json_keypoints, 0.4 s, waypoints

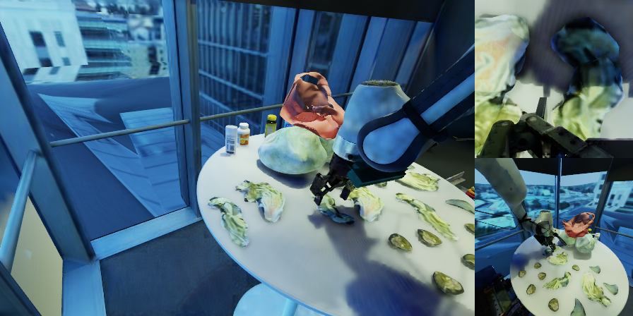R 607 33 23, 10 -3 -99, 24 97 -1, 88. Camera 312 557 444, 73 -48 -48, -53 -85 5
{"arm": {"points": [594.8, 36.7, 142.4, 594.0, -19.6, 23.5, 619.7, 85.1, 22.7]}}

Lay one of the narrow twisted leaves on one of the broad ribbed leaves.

{"arm": {"points": [601.0, 34.1, 119.5, 600.7, -21.5, 0.3, 626.0, 83.1, 0.0]}}
